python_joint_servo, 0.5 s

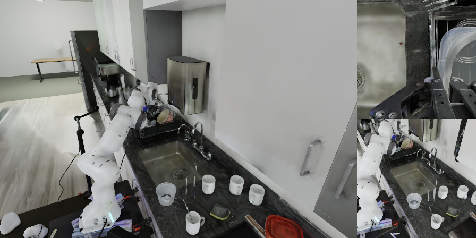R joints 31 47 31 -57 -16 89 57, 458 546 324, -17 -8 -98, 2 100 -8, 5. Camera -8 -901 1054, 41 81 -42, 89 -46 0
arm.servo_j([0.546, 0.813, 0.536, -0.991, -0.286, 1.553, 0.994])
arm.gripper.move(0.005)

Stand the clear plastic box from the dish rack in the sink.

arm.servo_j([0.464, 0.655, 0.564, -1.163, -0.245, 1.640, 0.969])
arm.gripper.move(0.000)
